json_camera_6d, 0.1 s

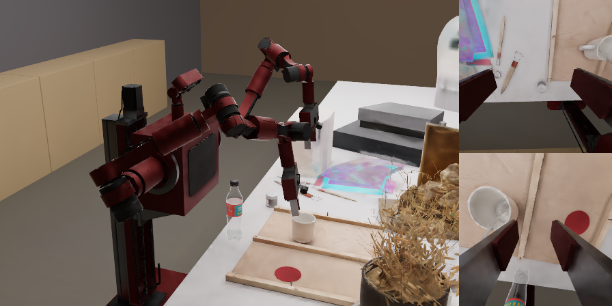R 230 196 1769, 19 93 30, -17 33 -93, 38. L 329 -45 2070, 9 94 32, -36 33 -87, 91. Base. Head 1 47. Camera 962, 0 -94 -34
{"right": {"position": [0.230, 0.196, 1.769], "rotation": [0.966, -0.124, -0.225, -0.173, 0.335, -0.926], "gripper": 0.038}, "left": {"position": [0.329, -0.045, 2.070], "rotation": [0.929, 0.036, -0.368, -0.358, 0.328, -0.874], "gripper": 0.091}, "base": [0.000, 0.000, 0.000], "head": [0.015, 0.818]}

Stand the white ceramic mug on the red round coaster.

{"right": {"position": [0.241, 0.193, 1.801], "rotation": [0.968, -0.135, -0.210, -0.156, 0.329, -0.931], "gripper": 0.038}, "left": {"position": [0.329, -0.045, 2.070], "rotation": [0.930, 0.036, -0.367, -0.358, 0.329, -0.874], "gripper": 0.092}, "base": [0.000, 0.000, 0.000], "head": [0.015, 0.817]}
